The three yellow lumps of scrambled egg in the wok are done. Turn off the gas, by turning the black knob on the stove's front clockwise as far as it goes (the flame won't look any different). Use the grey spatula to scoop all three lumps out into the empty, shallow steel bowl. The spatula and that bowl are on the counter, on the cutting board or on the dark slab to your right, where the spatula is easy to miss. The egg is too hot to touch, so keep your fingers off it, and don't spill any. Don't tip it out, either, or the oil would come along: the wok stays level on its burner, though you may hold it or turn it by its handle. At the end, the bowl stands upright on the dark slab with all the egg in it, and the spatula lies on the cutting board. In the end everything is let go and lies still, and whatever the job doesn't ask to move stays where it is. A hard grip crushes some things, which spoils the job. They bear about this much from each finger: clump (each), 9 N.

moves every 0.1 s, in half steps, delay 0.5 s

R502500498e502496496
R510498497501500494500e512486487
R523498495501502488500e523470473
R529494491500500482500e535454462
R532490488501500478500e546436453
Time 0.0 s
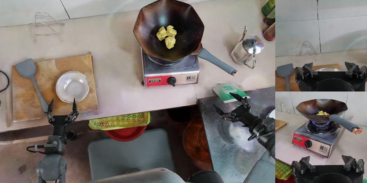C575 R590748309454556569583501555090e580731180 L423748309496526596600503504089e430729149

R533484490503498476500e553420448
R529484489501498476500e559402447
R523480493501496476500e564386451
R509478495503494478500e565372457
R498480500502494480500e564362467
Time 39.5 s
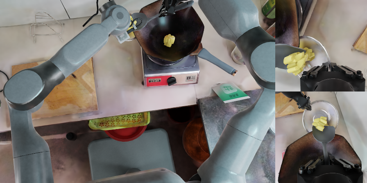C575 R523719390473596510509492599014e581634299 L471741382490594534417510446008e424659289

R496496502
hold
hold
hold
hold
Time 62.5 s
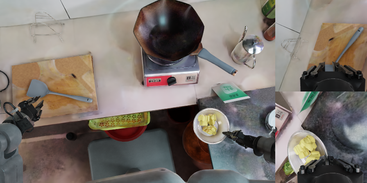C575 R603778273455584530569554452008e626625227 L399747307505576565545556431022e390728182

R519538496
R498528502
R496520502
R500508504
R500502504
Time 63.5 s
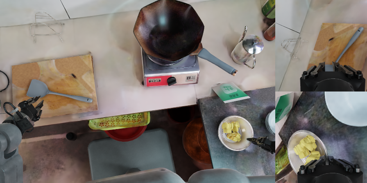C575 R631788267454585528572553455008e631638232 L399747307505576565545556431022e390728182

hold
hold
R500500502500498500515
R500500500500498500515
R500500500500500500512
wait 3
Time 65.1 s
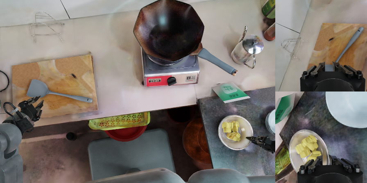C575 R631787268454584528572554456021e631637232 L399747307505576565545556431022e390728182

R515442490
R511458493
R509472495
R502486496e493488511
R500494498e496492514
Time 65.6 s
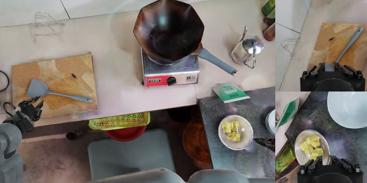C575 R635776265454584528571554456021e628631229 L399747307505576565545556431022e390728182

hold
hold
hold
hold
hold
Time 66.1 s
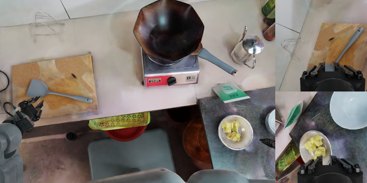C575 R637768264454584528572554456021e626625228 L399747307505576565545556431022e390728182

hold
hold
hold
hold
hold
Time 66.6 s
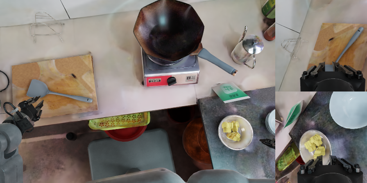C575 R637768264454584528572554455021e626625228 L399747307505576565545556431022e390728182

hold
hold
hold
hold
hold
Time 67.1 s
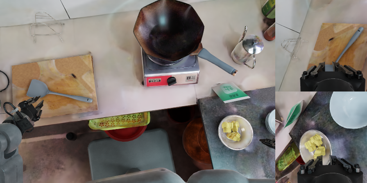C575 R637768264454584528572554455021e626625228 L399747307505576565545556431022e390728182

hold
hold
hold
hold
hold
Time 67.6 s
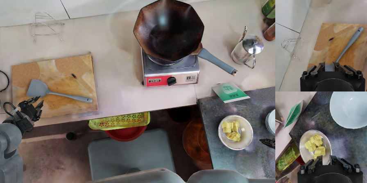C575 R637768264454584528572554455021e626625228 L399747307505576565545556431022e390728182

done
